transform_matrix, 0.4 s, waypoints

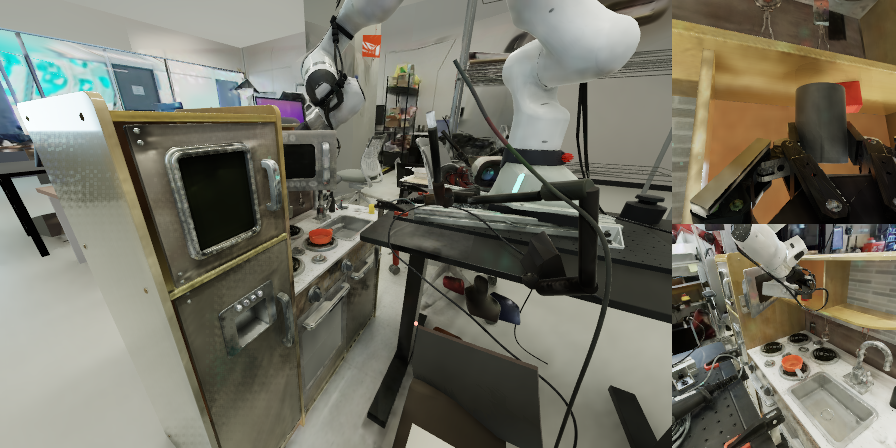R 689 251 311, 75 31 -58, -38 93 0, 43. Camera 41 832 428, 53 -76 -38, -82 -57 0
matrix: -0.540 -0.379 0.751 0.689 -0.220 0.926 0.308 0.251 -0.812 0.001 -0.584 0.311; gripper: 0.043

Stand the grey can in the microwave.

matrix: -0.553 -0.340 0.760 0.720 -0.200 0.940 0.276 0.257 -0.809 0.001 -0.588 0.293; gripper: 0.003
